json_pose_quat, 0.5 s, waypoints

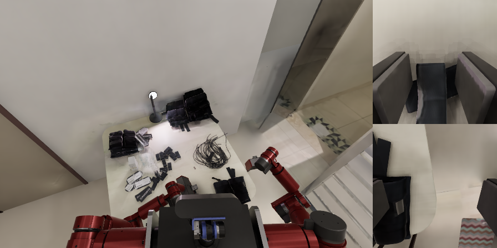R 433 -361 121, 17 3 -98, 18 -98 0, 77. L 329 14 25, 17 -46 -87, -94 -35 0, 35. Camera -85 39 1232, 62 1 -78, -2 -100 -3
{"right": {"position": [0.433, -0.361, 0.121], "rotation": [0.009, -0.992, -0.088, -0.087], "gripper": 0.077}, "left": {"position": [0.329, 0.014, 0.025], "rotation": [0.143, 0.793, -0.554, 0.208], "gripper": 0.035}}

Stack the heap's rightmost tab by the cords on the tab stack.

{"right": {"gripper": 0.078}, "left": {"position": [0.337, 0.017, 0.046], "rotation": [0.146, 0.794, -0.550, 0.215], "gripper": 0.034}}
